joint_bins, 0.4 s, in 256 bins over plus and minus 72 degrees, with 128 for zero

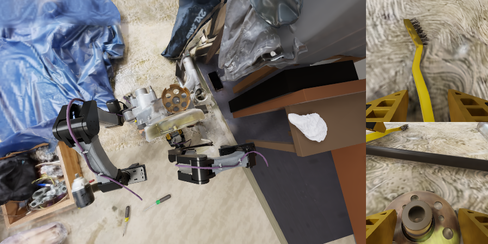R joints 84 160 53 56 60 44, 179 27 27, 89 22 -39, 26 -97 4, 63. L joints 2 148 54 34 36 22, 394 225 24, 43 -57 -70, -58 -77 27, 38. Camera 174 33 849, 8 -10 -99, -18 -98 9

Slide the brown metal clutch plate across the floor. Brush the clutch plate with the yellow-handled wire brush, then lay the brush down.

128 128 128 127 128 128 170 128 128 127 129 128 127 105
